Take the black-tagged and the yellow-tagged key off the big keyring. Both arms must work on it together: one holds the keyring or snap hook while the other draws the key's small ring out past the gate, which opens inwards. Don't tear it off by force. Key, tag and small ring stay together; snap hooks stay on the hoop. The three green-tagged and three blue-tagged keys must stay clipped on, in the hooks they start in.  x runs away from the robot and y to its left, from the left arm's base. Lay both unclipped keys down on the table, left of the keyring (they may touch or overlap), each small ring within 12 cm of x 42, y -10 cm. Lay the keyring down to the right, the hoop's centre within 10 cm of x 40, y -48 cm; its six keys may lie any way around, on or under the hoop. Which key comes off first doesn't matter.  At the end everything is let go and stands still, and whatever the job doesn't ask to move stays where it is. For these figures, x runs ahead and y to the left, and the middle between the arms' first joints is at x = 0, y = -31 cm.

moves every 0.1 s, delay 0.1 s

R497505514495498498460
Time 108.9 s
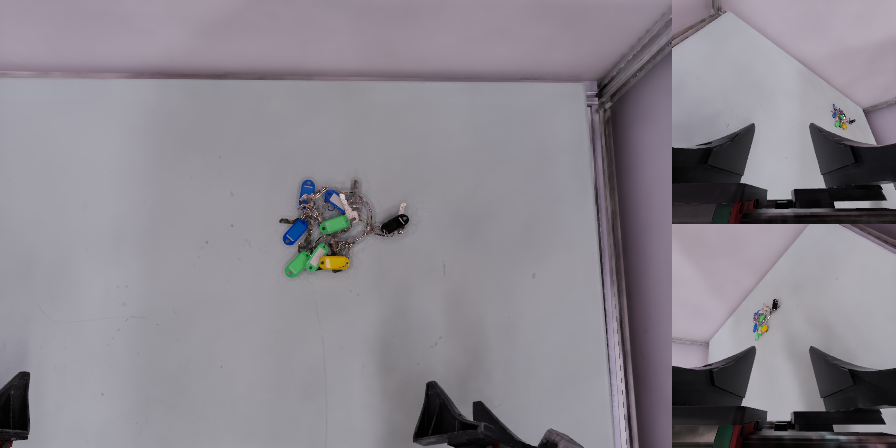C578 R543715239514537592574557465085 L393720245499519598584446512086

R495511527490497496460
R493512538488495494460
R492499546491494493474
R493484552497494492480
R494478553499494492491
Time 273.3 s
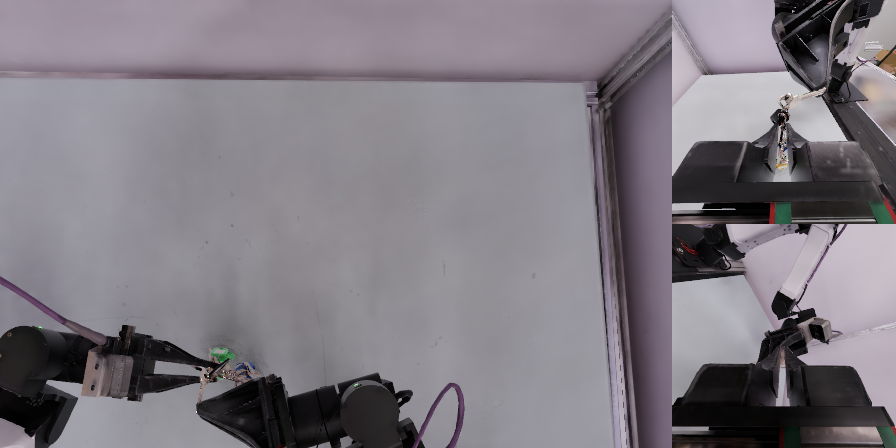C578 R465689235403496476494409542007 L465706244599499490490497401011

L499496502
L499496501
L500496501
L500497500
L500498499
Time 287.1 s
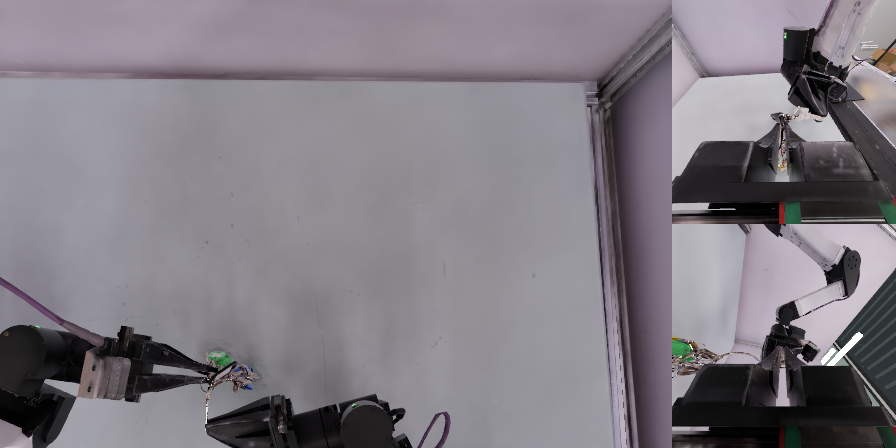C578 R465703228404496474513407465007 L465704243599499487487498401007

R500501495498497500494 L499500503
R500501496 L499500503
R500500496 L499500503
R500500496 L499500503
R500500496 L499500503
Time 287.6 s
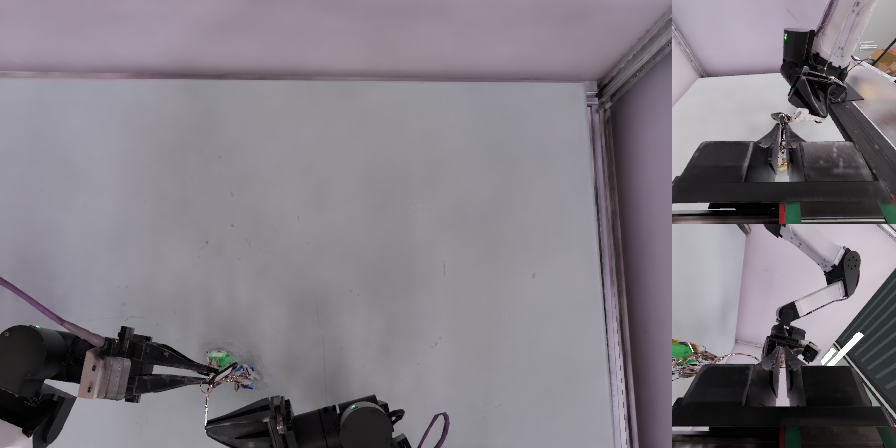C578 R465703228404496473514407466007 L465704243599499487487498401007

R500501496 L499500503
R500501496 L499500503
R500501497 L499500503
R500501497 L499500503
R500501497 L499500503
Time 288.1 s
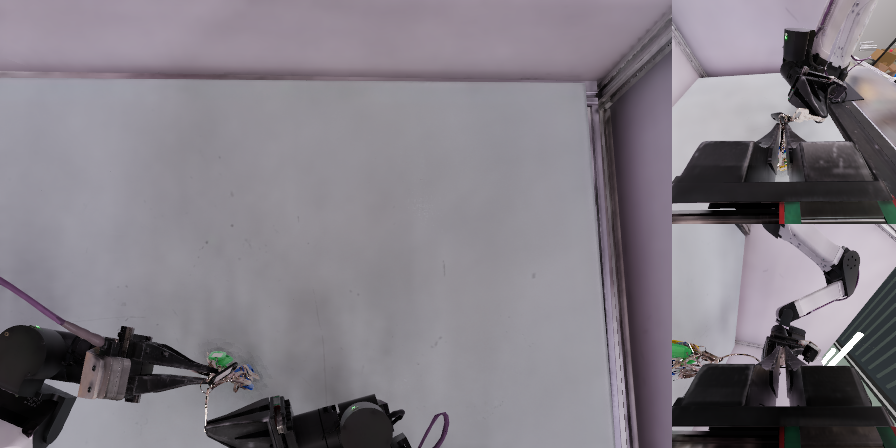C578 R465703228404495473514407467007 L465704243599499487487498401007

R500500497 L499500503
R500500497 L499500502
R500500497 L499500502
R500500497 L499500502
R500500497 L499500502
R500500497 L499500502
R500500498 L499500502
R500500498 L500500502
R500500498 L500500502
R500500498 L500500502
R500500498 L500500502
L500500502
L500500502
L500500502
L499500502
L500500502
R500500496 L500500502
R500500494 L499500502
R500501492 L499500502
R500500491 L500500502
R499500491 L500500502
R499498492 L500498503
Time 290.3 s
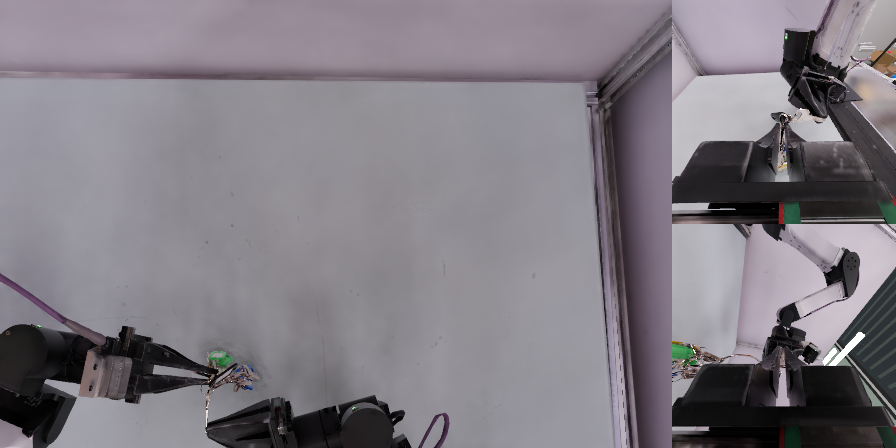C578 R465704227404496473514406468007 L465705243599499487487496401007

R499498493 L499498503
R499498493 L499498504
R499498493 L499498504
R499498493 L499498504
R499498493 L499498504
R499497493 L499498504
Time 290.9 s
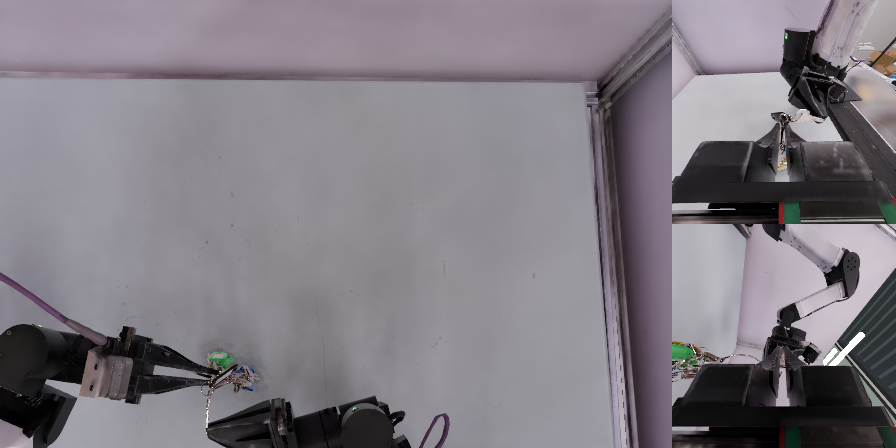C578 R465704227404496473513406468007 L465705243599499487487495401007

R499497493 L499498504
R499497493 L499498504
R499497494 L499498504
R499497494 L499498504
R499497494 L499498504
R499497494 L499498504
R499497494 L499498503
R499497494 L499498504
R499497494 L499498504
R499497494 L499498504
R499497494 L499498504
R499497494 L499498504
R499497494 L499498504
R499497494 L499498503
R499497494 L499498504
R499497494 L499498504
R499497494 L499498504
R499497494 L499498504
R499497494 L499498504
R499497494 L500498504
R499497494 L499498504
R499497494 L499498504
R499497494 L499498504
R499497494 L499498504
R499497494 L499498504
R499497494 L499498504
R499497494 L499498504502498500507
R499497494 L499498504
R499496494 L499497504
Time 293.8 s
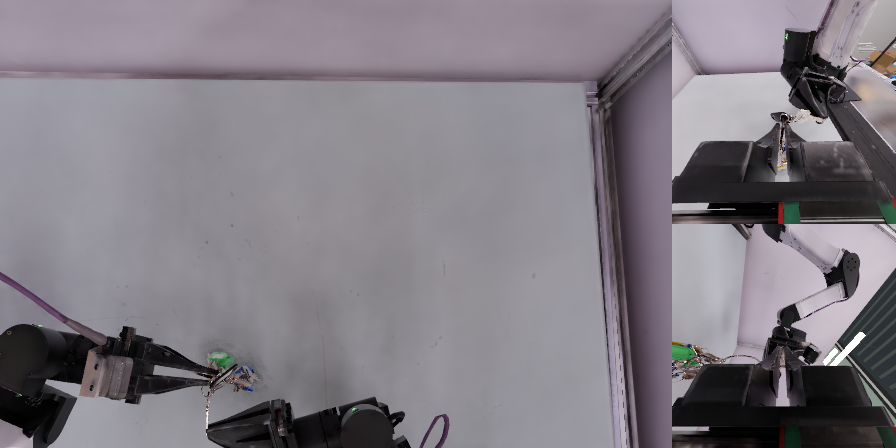C578 R465705226404496472513406468007 L465705243599499487487495401007

R499495495 L500496504503498499500
R499495496 L500496504504498499500
R499495496 L500496504504498499500
R499495496 L500496504504498499500
R499495496 L500496504504498499500
R499495496 L500495504504498499500
R499495496 L500496504504498499500
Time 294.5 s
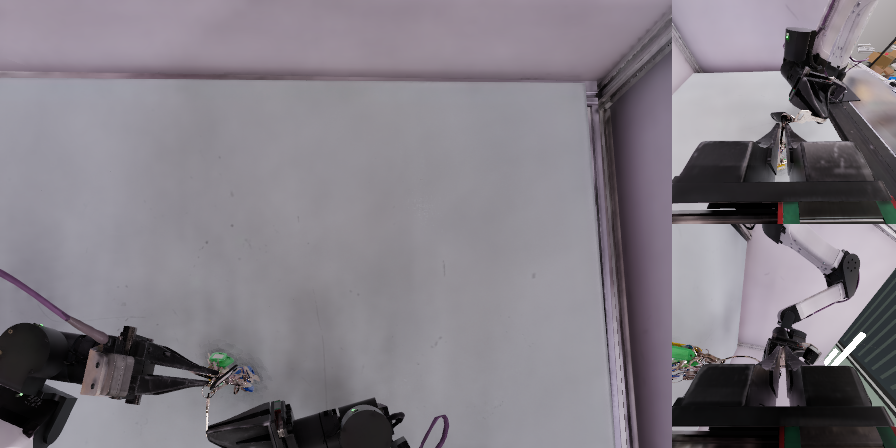C578 R465705226404496472513406469007 L465705243599500487487494401008

R499495496 L500495504504498499500
R499495496 L500496504504498499500
R499495496 L500496504504498499500
R499495496 L500495504504498499500
R499495496 L500496504504498499500
R499495496 L500496504504498499500
R499495496 L500495504504498499500
R499495496 L500496504504498499500
R499495496 L500496504504498499500
R499495496 L500496504504498499500
R499495496 L500496504504498499500
R499495496 L500496504504498499500
R499495496 L500496504504498499500
R499495496 L500496504504498499500
R499495496 L500496504504498499500
R499497496 L500496504504498499500
R500499497 L500496504504498499500
R501501498 L500496504504498499500
R502503499 L500495504504498499500
R502502500 L500496504504498499500
R502502499 L500496504504498499500
R502501499 L500496504504498499500
R502501499 L500496504504498499500
R502501499 L500496504504498499500
